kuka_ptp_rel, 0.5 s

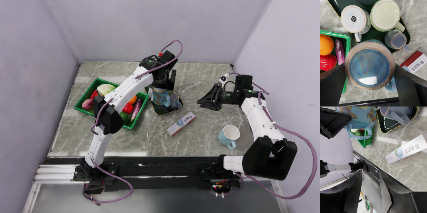R joints -9 77 60 -43 -53 22, 285 -211 219, 42 74 -52, -3 -56 -83, 36. L joints -44 129 136 -70 -16 -28, 394 -14 201, 52 -10 -85, -19 -98 0, 87. Camera -124 9 863, 51 -2 -86, -1 -100 2

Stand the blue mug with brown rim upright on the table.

R: PTP_REL {A1 4.51, A2 0.50, A3 -5.12, A4 18.42, A5 -2.49, A6 15.68}
R: GRIP(36.0)
L: PTP_REL {A1 6.64, A2 -17.58, A3 -22.71, A4 15.62, A5 16.41, A6 -6.44}
L: GRIP(45.7)
